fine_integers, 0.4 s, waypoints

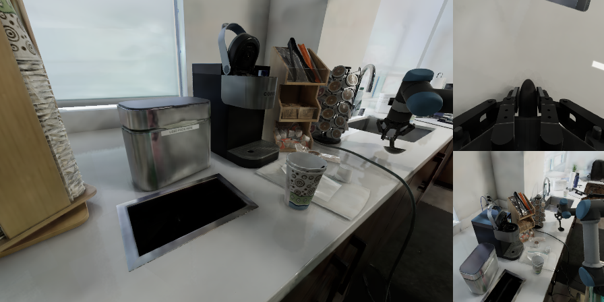R 486 -597 48, 11 -37 -92, -95 -32 2, 25. Camera 279 493 305, 74 -54 -40, -58 -81 3
48616,-59696,4832,23226,-16679,4586,2462

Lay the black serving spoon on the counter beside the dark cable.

48631,-59632,4012,23251,-16676,4558,7
